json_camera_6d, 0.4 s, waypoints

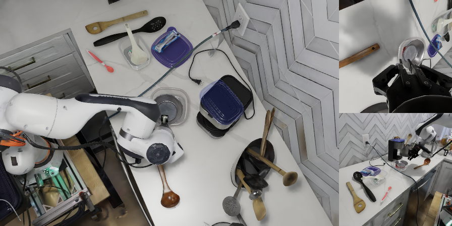R -19 56 1302, 4 -19 98, 8 -98 -20, 21. Camera 1366, 0 -30 -95
{"arm": {"position": [-0.019, 0.056, 1.302], "rotation": [-0.996, -0.085, 0.023, 0.079, -0.977, -0.197], "gripper": 0.021}}

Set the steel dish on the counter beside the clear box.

{"arm": {"position": [-0.019, 0.048, 1.344], "rotation": [-0.996, -0.086, 0.026, 0.080, -0.977, -0.197], "gripper": 0.021}}
